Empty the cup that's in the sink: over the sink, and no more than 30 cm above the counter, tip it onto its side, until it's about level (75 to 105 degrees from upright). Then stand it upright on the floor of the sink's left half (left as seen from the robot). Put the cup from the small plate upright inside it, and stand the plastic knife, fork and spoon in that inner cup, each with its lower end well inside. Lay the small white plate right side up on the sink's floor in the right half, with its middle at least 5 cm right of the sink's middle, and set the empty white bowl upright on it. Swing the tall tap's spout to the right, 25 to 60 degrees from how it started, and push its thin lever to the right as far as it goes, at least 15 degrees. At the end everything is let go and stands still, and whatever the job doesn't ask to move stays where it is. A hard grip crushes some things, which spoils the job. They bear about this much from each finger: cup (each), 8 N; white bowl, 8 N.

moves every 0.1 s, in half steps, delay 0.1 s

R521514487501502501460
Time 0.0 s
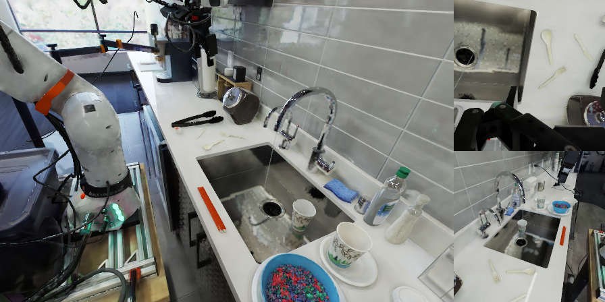C534 R482548457509598518445490583089e389487364

R543530472500506503460
R564544459501508504460
R577554449501508504460
R579558447501508504462
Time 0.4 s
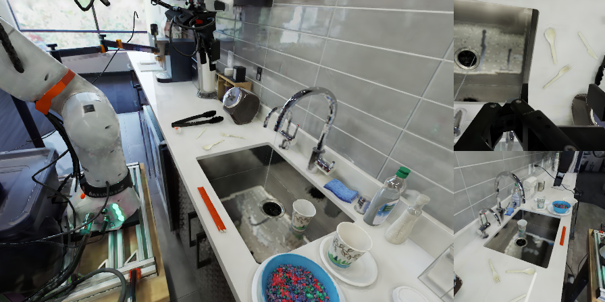C534 R487551454508598519448488585062e390487365

R560544458500504500471
R558544459500504500480
R560544458500504500489
R568548449500504500500
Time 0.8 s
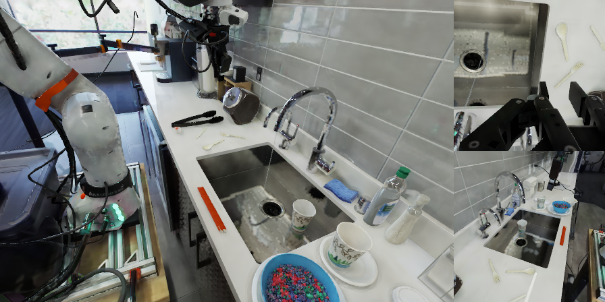C534 R496557449506598520452485587029e395485368

R555540456
R558544456499504501500
R561546456499504501500
R570552451499504501500
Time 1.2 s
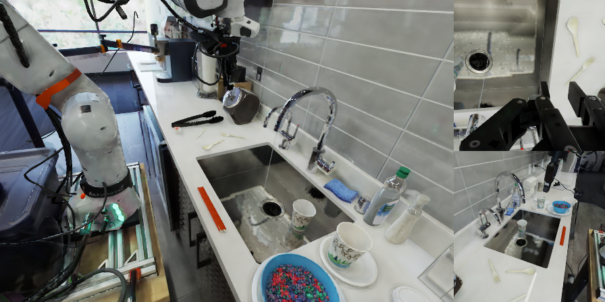C534 R504563444505598521455484588028e398483369

R557542458
R558546456497504500500
R561546456499504501500
R568550452499504501500
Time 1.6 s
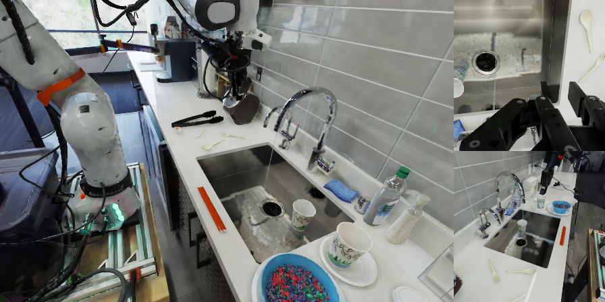C534 R512569438504598521459482590028e404482372

R557540461
R560542461499504501500
R564544462499504501500
R571548458500504503500
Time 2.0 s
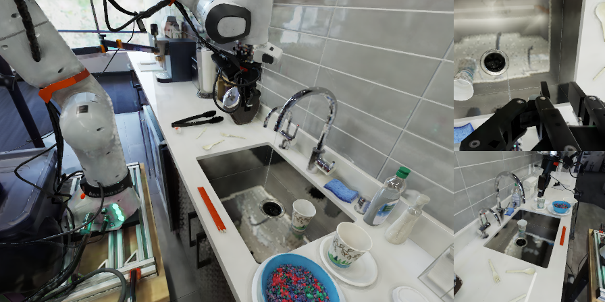C534 R520577432504598521463482591028e412481375

R560538466
R562542466501504501500
R565546466503504503500
R569552465503506503500
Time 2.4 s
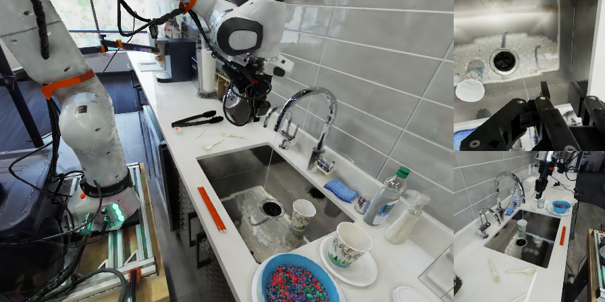C534 R528584426503598520466482592028e419481378

R557540472
R560544472504504504500
R562548472506504503500
R569554468506504503500
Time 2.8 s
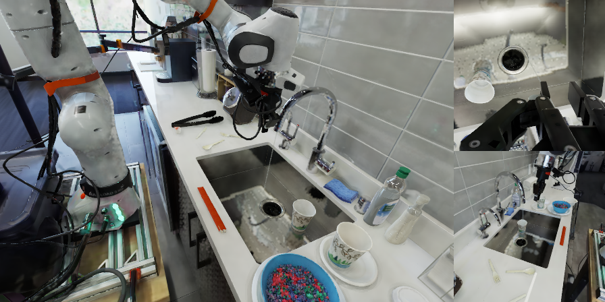C534 R536591421502598520470482594028e428481380

R558544473
R560548472503504503500
R562550472503504503500
R569556468504506501500
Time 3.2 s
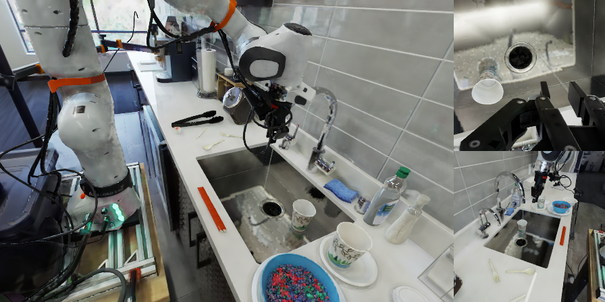C534 R542597417501598521472480594028e436483383

R557546475504504501500
R560552472504504501500
R561554471503504503500
R568560466504506504500
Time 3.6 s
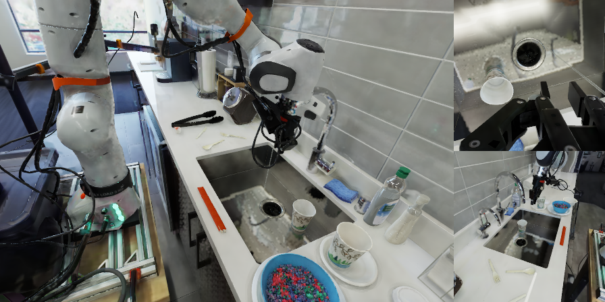C534 R550606412501598521476479595028e446486386

R558548473
R560554472
R562558472504504501500
R567564468504504501500
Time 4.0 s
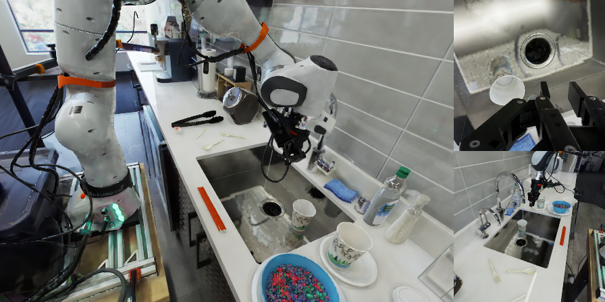C534 R556613408499598522480479596028e454490388

R555550473
R558554473504504501500
R562556472504504501500
R568562469504506501500
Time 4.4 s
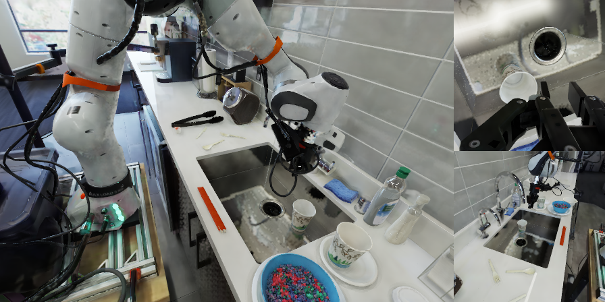C534 R563621403498597522483478596028e463495389

R557552475
R557556475504504501500
R560558475504504501500
R565564472506504503500
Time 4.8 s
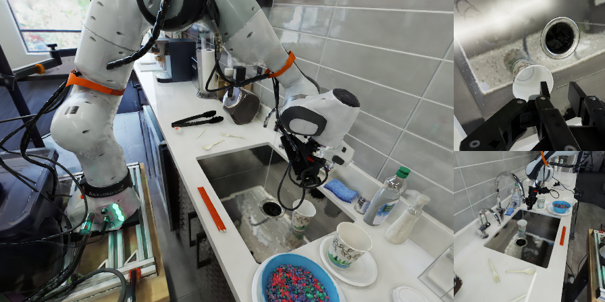C534 R571630398498597523487477597028e473503389

R554550478506502503500
R551560483506502503500
R547566490507502504500
R545568495507502504500
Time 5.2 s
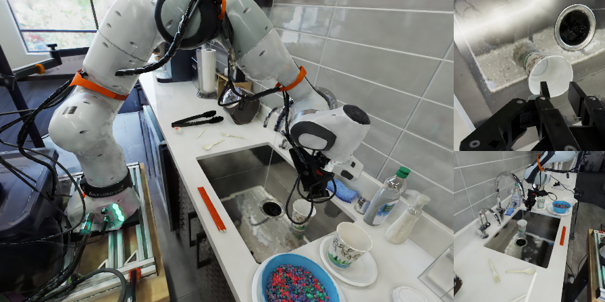C534 R578639393499597522490478597028e480511388

R540562497508502503500
R528556503507500501500
R520548509507500501500
R515538513506498500500
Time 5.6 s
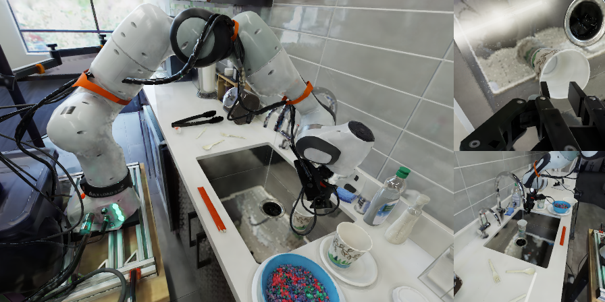C534 R582648392498597523492477597028e486519388

R514532514506498500500
R513526513
R513522510
R511520509
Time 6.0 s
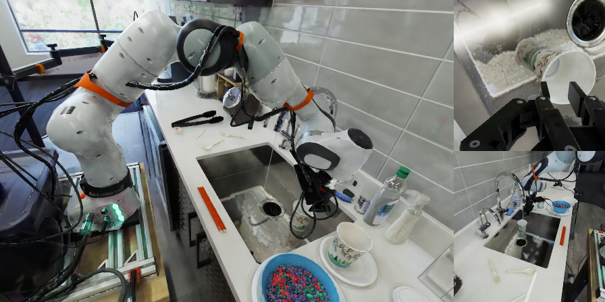C534 R583653393496597523492477597028e488522388

R511520506
R511520506
R510516507
R508512506
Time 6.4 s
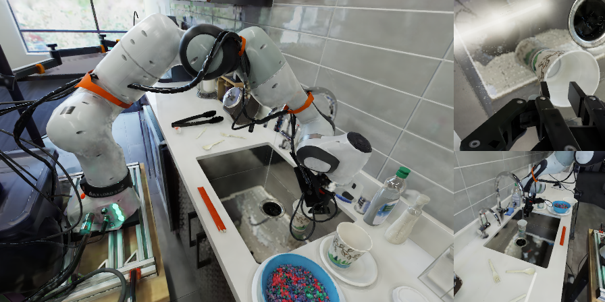C534 R584656393496597523492477597028e490524388

R508506506506500497500
R508502506506500497500
R507500504
R507500504
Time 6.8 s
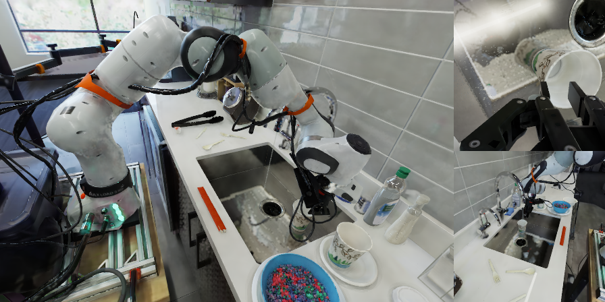C534 R584657394496597524492476597028e490525388

R506502503
R504502501
hold
hold
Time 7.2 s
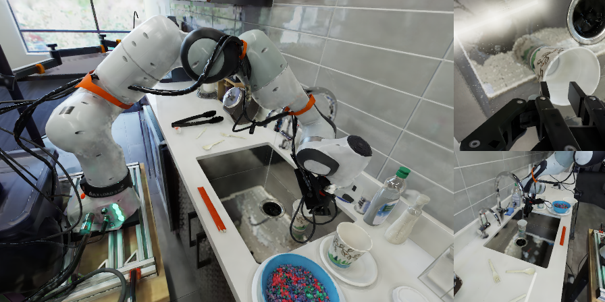C534 R585657394497597526492474596028e490526387

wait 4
R500522497
R501544496
R501562501
R500568506
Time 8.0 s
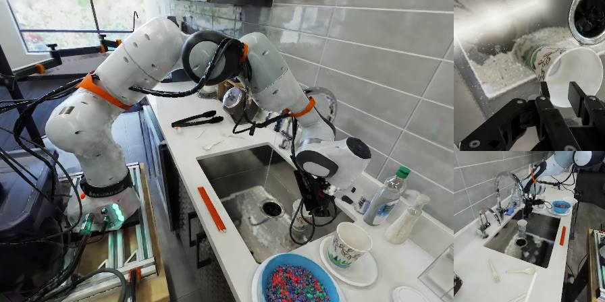C534 R585660394497597526492474596028e491527387

R503562508
R504540507
R507528507
R506520506
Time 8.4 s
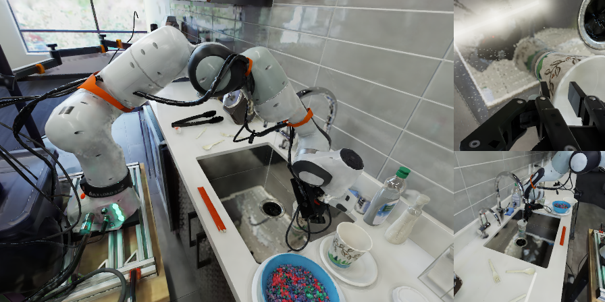C534 R584669395497597525492475596028e493533388

R506518506
R503520506
R503520506
R501520504
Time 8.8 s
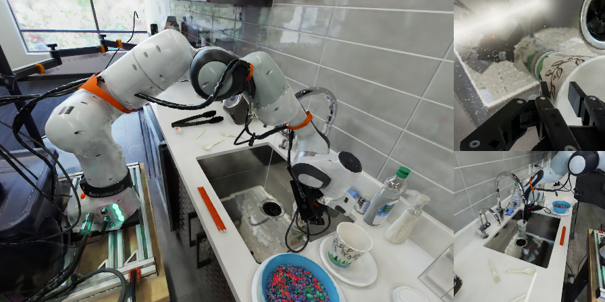C534 R585672396497597525492474596028e494535388

R501520504
R501516504
R503510503
R503504500
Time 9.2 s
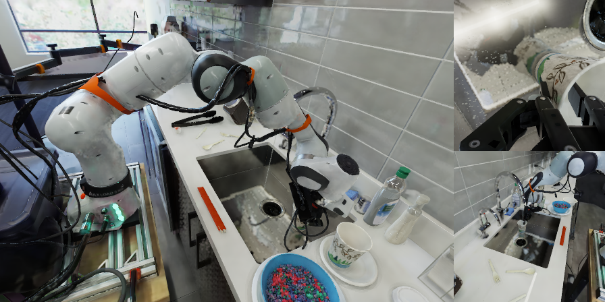C534 R584674396497597525492474596028e495537388

hold
hold
hold
hold
